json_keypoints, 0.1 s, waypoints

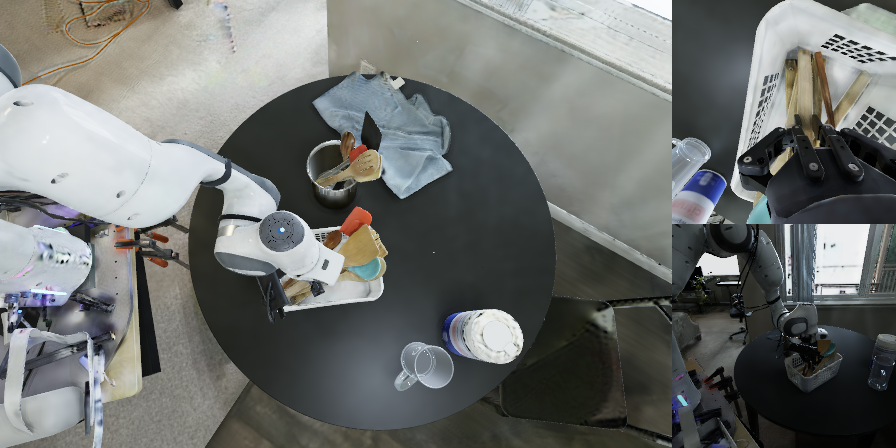R 566 -153 84, 6 -9 -99, -19 98 -10, 22. Camera 593 -284 938, 7 28 -96, 97 -23 0
{"arm": {"points": [558.8, -141.8, 202.8, 570.1, -173.1, 85.6, 562.0, -132.2, 81.4]}}

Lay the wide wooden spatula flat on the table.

{"arm": {"points": [567.0, -138.8, 247.8, 575.6, -159.4, 129.5, 571.5, -139.9, 127.5]}}
